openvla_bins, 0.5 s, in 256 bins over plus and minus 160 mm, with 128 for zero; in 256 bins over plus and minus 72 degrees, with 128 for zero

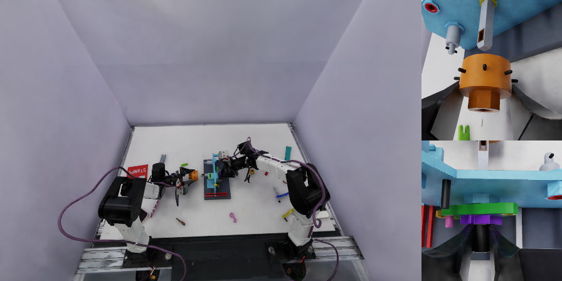R 59 175 873, -85 37 38, -5 -76 65, 20. L -96 189 885, 94 -6 32, 3 99 11, 54. Camera 878, 0 -62 -79

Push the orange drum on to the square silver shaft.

128 128 128 128 128 128 18 128 128 128 128 128 128 112
